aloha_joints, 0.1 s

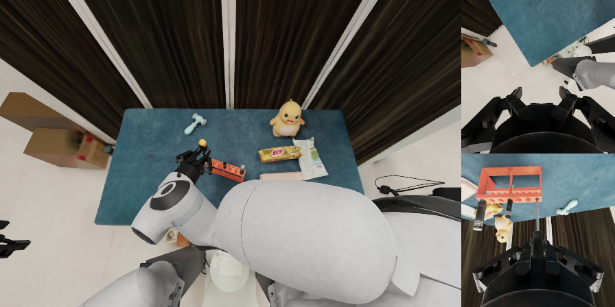R joints -7 17 66 -134 -93 107 -88, 448 103 224, 85 -27 -45, 30 95 1, 21. L joints 38 -43 21 -150 15 106 31, 153 540 322, -2 -3 -100, -46 -89 3, 85. Camera 188 -11 830, 39 2 -92, 5 -100 0
[0.655, -0.757, 0.363, -2.619, 0.254, 1.858, 0.533, 1.00, -0.121, 0.297, 1.146, -2.334, -1.627, 1.876, -1.539, 0.24]

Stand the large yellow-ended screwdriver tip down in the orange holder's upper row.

[0.655, -0.757, 0.363, -2.619, 0.254, 1.858, 0.533, 1.00, -0.101, 0.328, 1.127, -2.332, -1.647, 1.859, -1.523, 0.00]
